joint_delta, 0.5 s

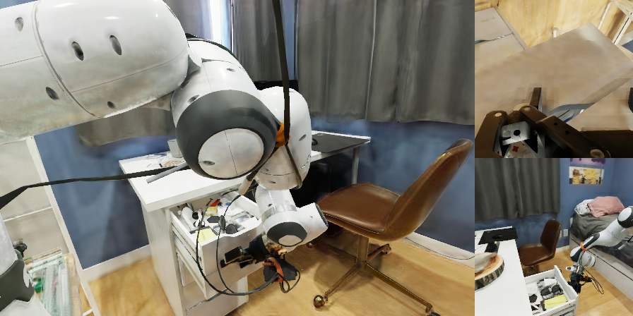R joints -29 79 30 -89 3 124 -94, 473 142 -172, -46 63 -63, -83 -6 55, 83. Camera 138 -388 369, 57 77 -28, 79 -61 -6

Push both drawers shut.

R566527538502537573552499
